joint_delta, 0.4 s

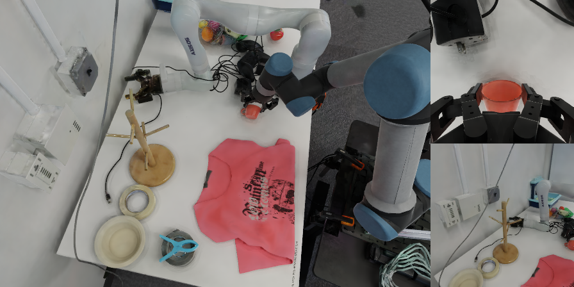R joints -224 -64 121 -157 -87 47, 496 -271 40, 17 -9 -98, -98 0 -17, 54. Camera 500 403 1026, 10 -44 -89, -98 -22 0

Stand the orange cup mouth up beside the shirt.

R503472498530499503460
